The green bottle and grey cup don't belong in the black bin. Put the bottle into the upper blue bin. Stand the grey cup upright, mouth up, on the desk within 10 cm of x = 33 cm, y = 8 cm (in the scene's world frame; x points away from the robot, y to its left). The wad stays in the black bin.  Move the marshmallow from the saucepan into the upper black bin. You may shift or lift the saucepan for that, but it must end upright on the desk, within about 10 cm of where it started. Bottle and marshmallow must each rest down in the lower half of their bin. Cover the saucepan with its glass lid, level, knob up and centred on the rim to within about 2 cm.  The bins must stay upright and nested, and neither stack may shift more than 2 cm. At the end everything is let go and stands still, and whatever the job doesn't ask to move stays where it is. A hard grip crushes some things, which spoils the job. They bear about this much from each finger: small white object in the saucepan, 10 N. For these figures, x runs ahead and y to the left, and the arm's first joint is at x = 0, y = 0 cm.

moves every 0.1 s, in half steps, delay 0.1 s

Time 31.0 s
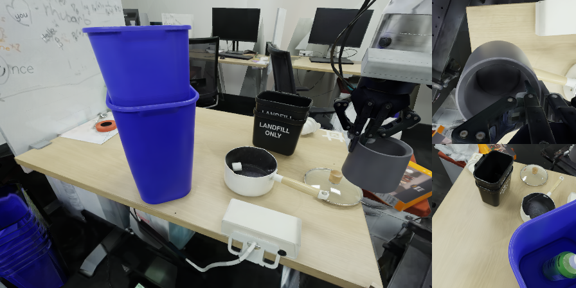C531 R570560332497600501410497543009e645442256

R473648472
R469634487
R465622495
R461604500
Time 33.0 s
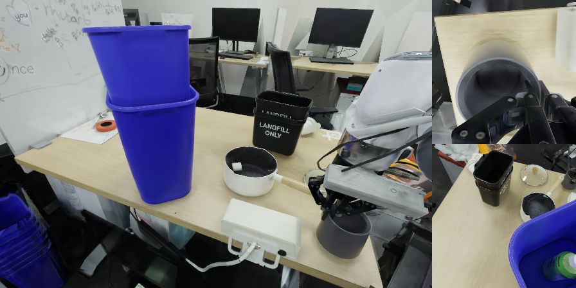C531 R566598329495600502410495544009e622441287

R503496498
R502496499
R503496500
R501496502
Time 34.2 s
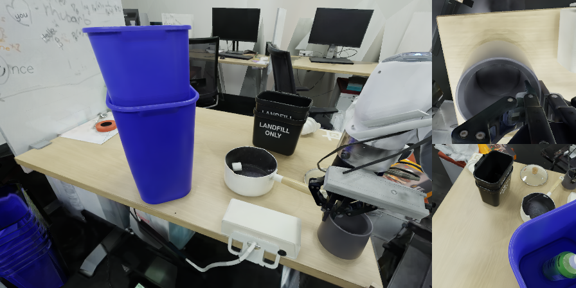C531 R566598328497600503410496543009e622441288

R498526501
R497522502
R494516502499500506537
R492514503500500507537
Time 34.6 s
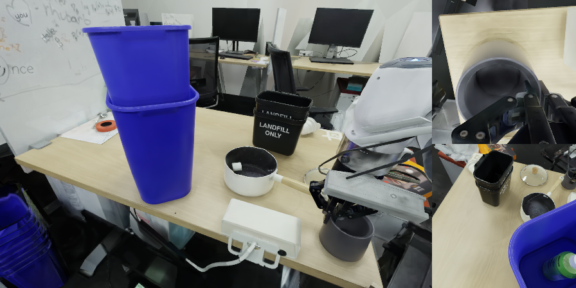C531 R567600328498600502410497544010e621442290

R491512504500500507535
R494512502499500506526
R499514498498500504516
R502512499498500501507
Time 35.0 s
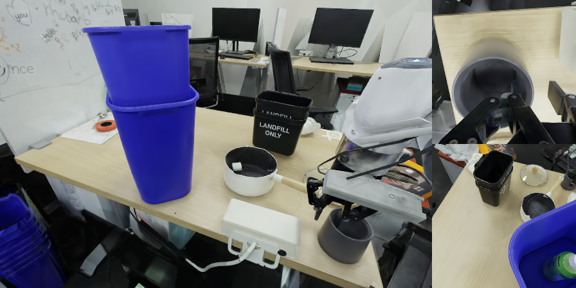C531 R566600328496600503410495544046e620442291

R502508499
R502504499
hold
hold
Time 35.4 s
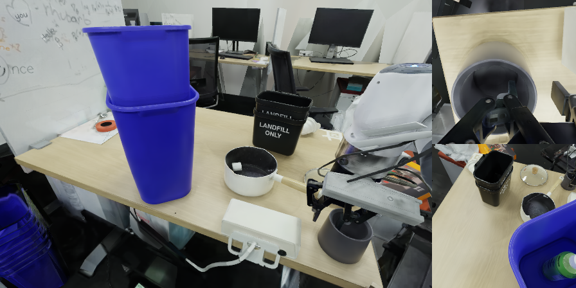C531 R566602328496600502411495545045e620443293

hold
hold
hold
hold
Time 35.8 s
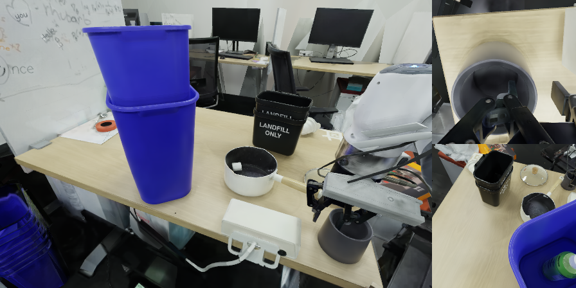C531 R566602328496600502410495544045e620443293

hold
hold
hold
hold
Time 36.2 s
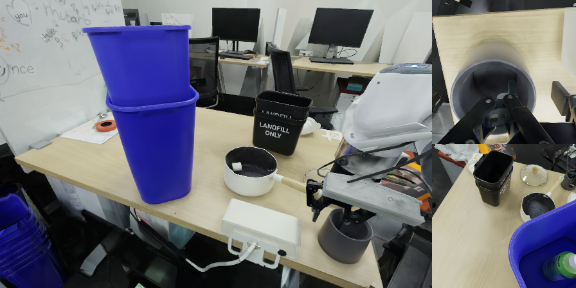C531 R566602328495600502410495543045e620442291

hold
R501474502
R501448502
R498398504498498497500
R495356506497496492500
R465348544507476495500
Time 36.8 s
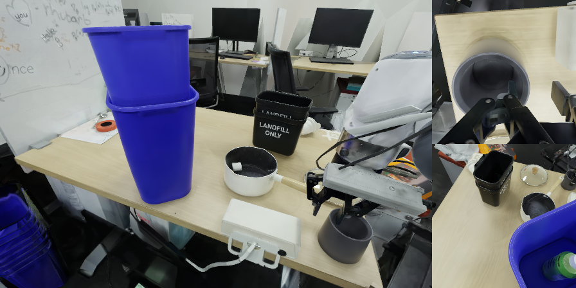C531 R565593330497600501410497543045e624441284

R439360580517456500500
R418410616525438504500
R409458642530426504500
R400500661532420500500
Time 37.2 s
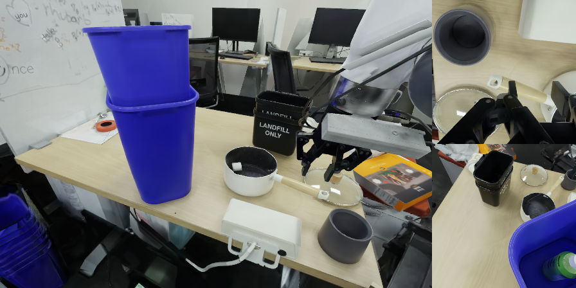C531 R554572344493599515402491516045e629440276

R387526670532418500500
R376544671530418498500
R366552670528418498500
R376580653525428497500
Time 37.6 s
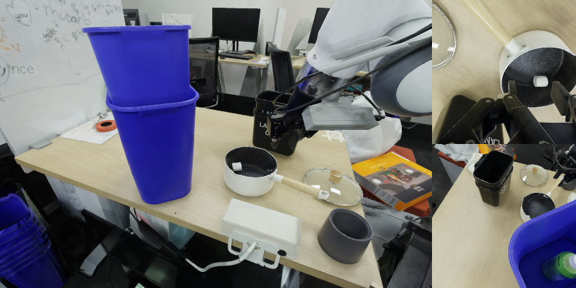C531 R540572369486594531404495472045e622443293

R386604637522438497500
R412634591513458498500
R432650553506474501500
R449638521500488503500
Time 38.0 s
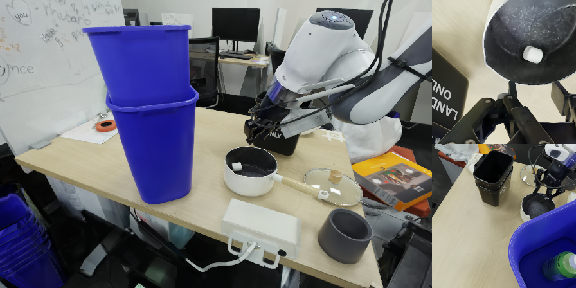C531 R530585387479590537415502448045e611452312

R460618506498496504500
R468576500
R474544498496500505500
R478522496496500505500
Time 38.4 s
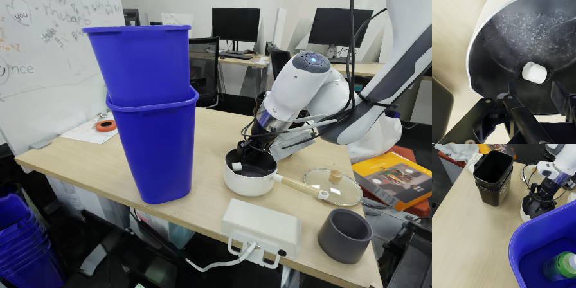C531 R527598388479591537416503446045e603460319

R482514495496502505500
R485512493496502505500
R489516491496502505500
R489516491495500503500
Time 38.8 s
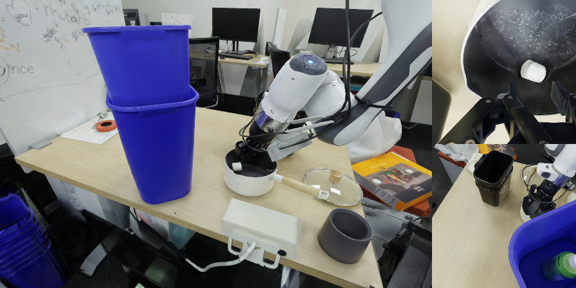C531 R526598388478590537416502446045e602462320

R493514493
R493508497
R496502498
hold
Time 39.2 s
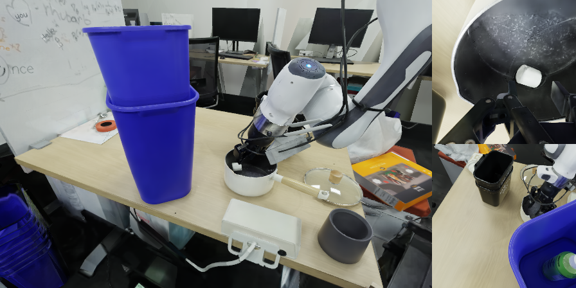C531 R525600387477591535416501445045e601463321

hold
hold
hold
hold
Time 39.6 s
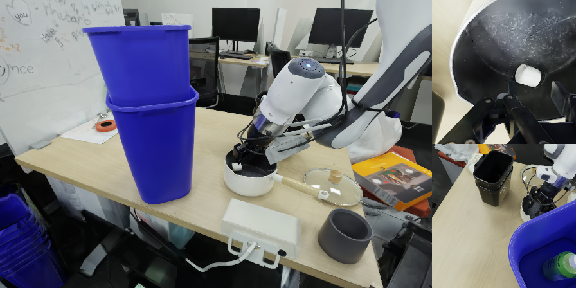C531 R525600387477591535416500446045e601463321

hold
hold
hold
hold
hold
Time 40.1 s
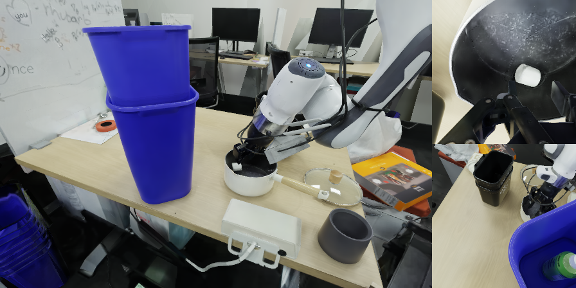C531 R525600387477591535416500446045e601463321

R498512504
R494526509500496500500
R489540515500494500500
R484552523503492500500
R481554525503492500500
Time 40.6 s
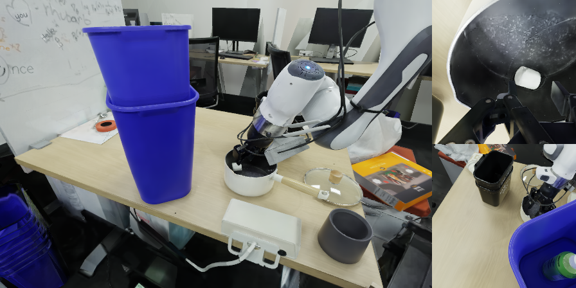C531 R524602388476591534416499446045e600465322

R481552525504492499500
R481546521504494499500
R481542521
R482538520
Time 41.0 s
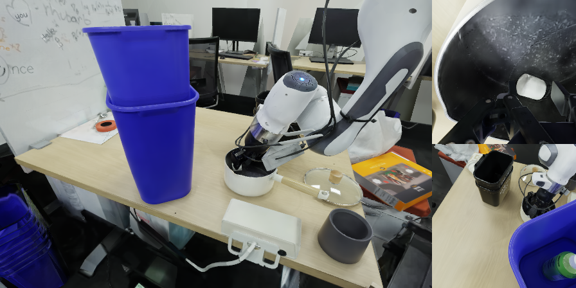C531 R523609390476591534418499443045e596470325

R482536520
R487528516
R490520514
R492514510
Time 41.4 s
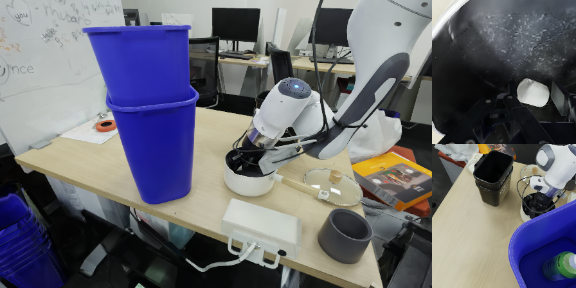C531 R522612391476591534418499443045e594473326

R494508509
R495506506
R495506506
R496508505500500500485
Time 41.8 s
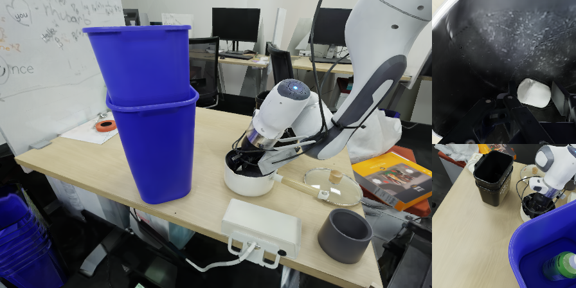C531 R522612392476591535418500443045e593474326

R495506503500500500485
R497504502500500500487
hold
hold
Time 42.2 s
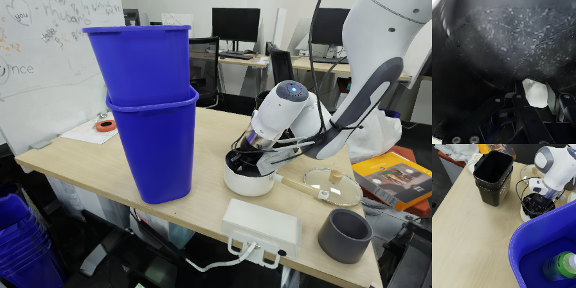C531 R521613393475590535418500442029e593474326

hold
hold
hold
hold
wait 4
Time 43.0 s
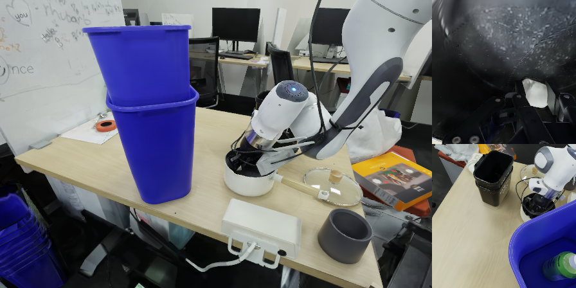C531 R521613393475590535418500443029e593475326

hold
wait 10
R507486493
R511470488
R517444478
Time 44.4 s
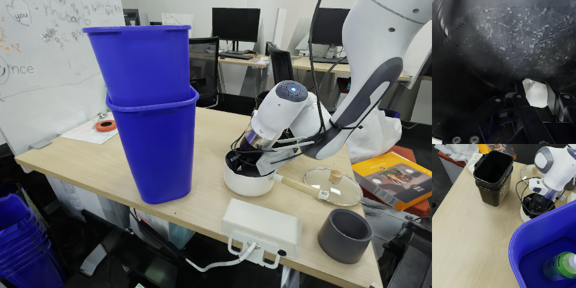C531 R521613392476590535418500443029e594473326

R522418472
R526388474
R527370479
R526360482
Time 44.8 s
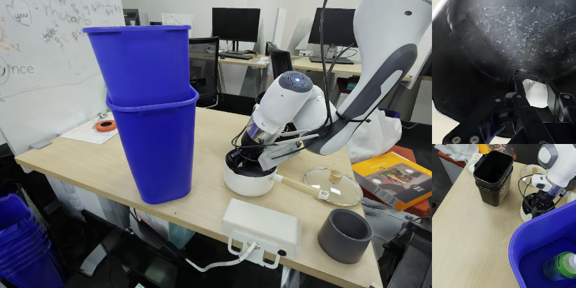C531 R521603390475590535418500442029e599467324

R526358484
R526382484
R526406484
R524442486
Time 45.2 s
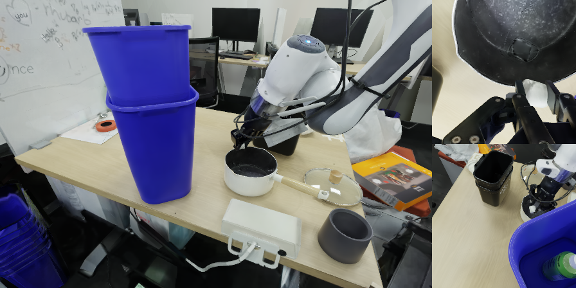C531 R522586390475590535418500442029e608458320

R519466489
R516482491
R513488494
R509486496
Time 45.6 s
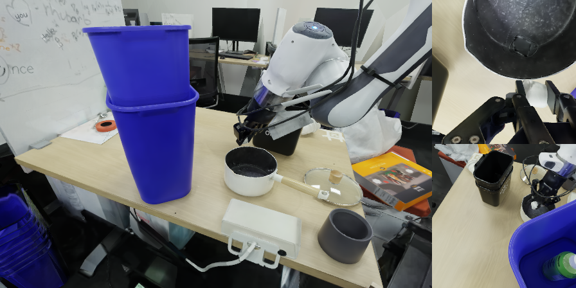C531 R523584389476591535418500442029e611455317

R508484497
R506484498
R506486498
R504492499
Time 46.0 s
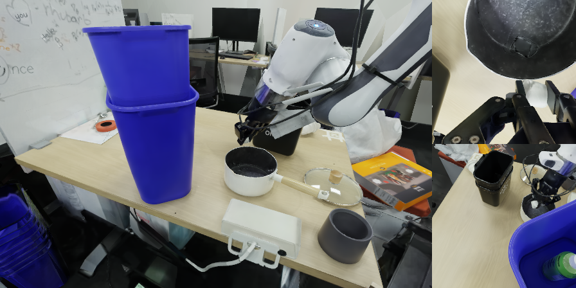C531 R524582388476591535418500443029e611454316

R502496499
hold
hold
R497504502
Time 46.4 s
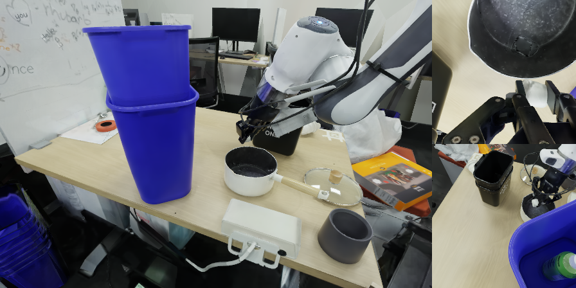C531 R524581388476591535418500443029e613453316

R497502502
R497502502
R497502502
R497502502
R497502502
R497502502
R504482509496504501500
R510462518494508502500
R530418535487516499500
R550378550485524496500
R571354570480534492500
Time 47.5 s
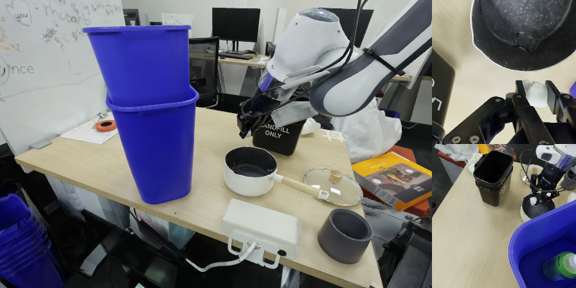C531 R527574393476592531414494449029e616451314

R585348579475540488500
R599372592469550487500
R604396603464556486500
R609436617459562487500
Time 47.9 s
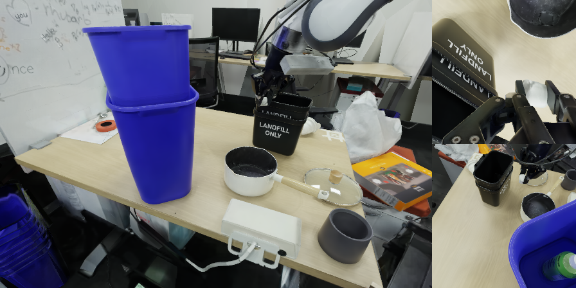C531 R542553407487597523404494472029e623448311

R611466630459566487500
R596518626461564490500
R578564618464560491500
R544606584472544495500
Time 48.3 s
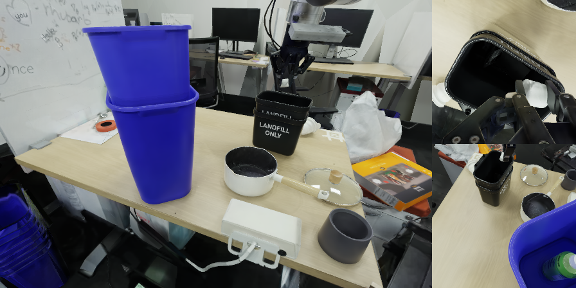C531 R561550423497600508400497501029e624452319

R518628556480530497500
R498632528488520496500
R489622515495514496500
R488608514499510496500
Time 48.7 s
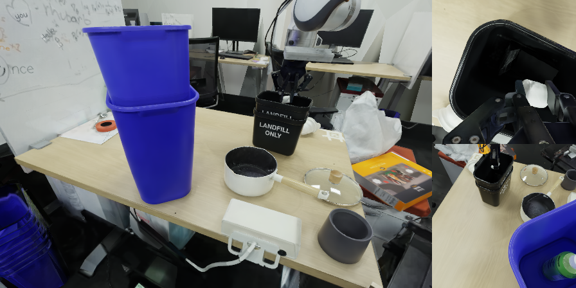C531 R564569429497600498401497511029e623462332

R490600514501508494500
R498588514503508493500
R500580514504506492500
R503568515505506494500
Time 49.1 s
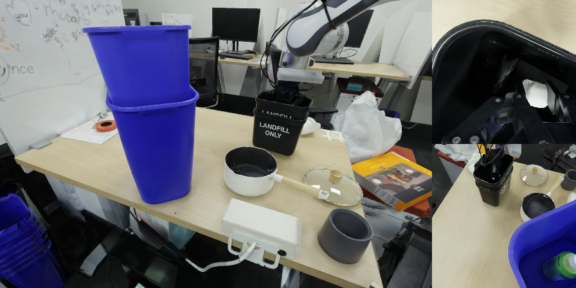C531 R563583429496600497401497512029e621467337

R502556513505506494500
R504538512504506492500
R504522509504506492500
R502510510506506491513
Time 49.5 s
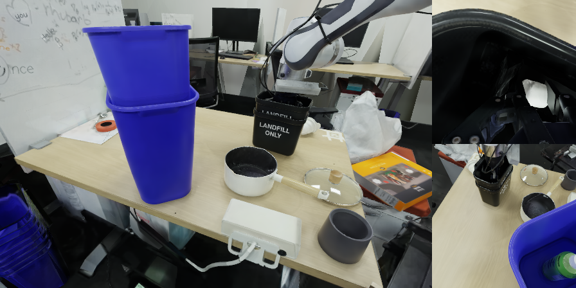C531 R563590429496600497401496512029e621470339

R504504512506506491513
R504504512506506491510
R505504511504506492500
R501502509504506495500
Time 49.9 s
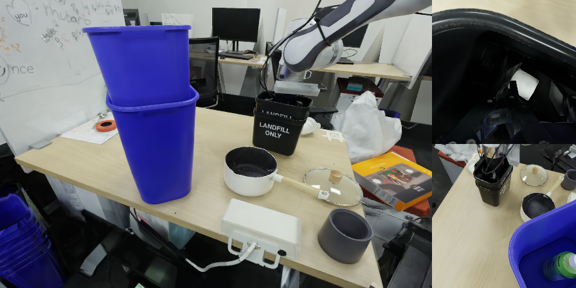C531 R563590429498600498401498513043e620471339

R500502507
R499502506
R501502504
R500502503
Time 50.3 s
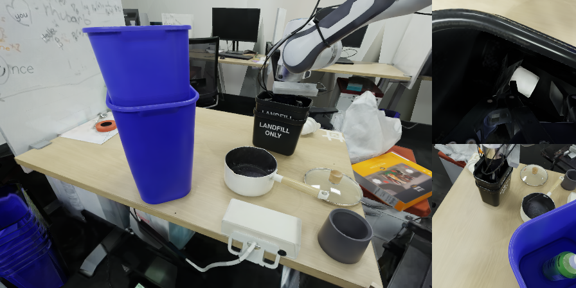C531 R563590430499600500401499515043e619471339

hold
hold
hold
hold
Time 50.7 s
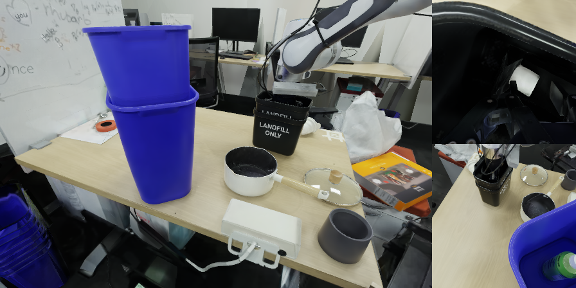C531 R563590431499600500401499515043e619471339

hold
R499476498
R500452500499498498500
R500406497
R501366492495498496500
R506334484494498495500
R506320477492498496500
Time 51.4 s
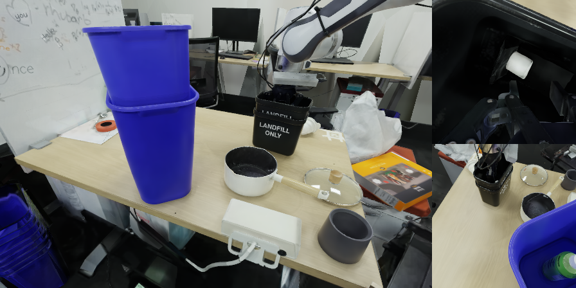C531 R563577434501600501401501516043e620467336

R527344437494496499500
R545374400496494501500
R570422360497492502500
R593456330497490502500
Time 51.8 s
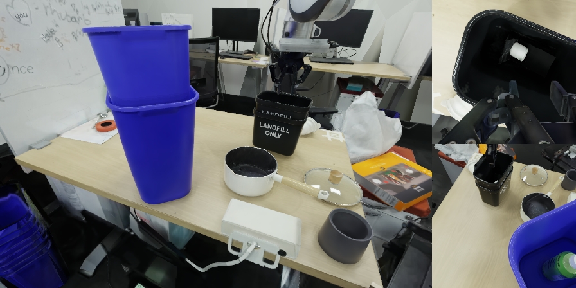C531 R565556428502600502401502516043e622457325

R608482306499490506500
R617494295502488506500
R620512288502490506522
R621524286502490503521
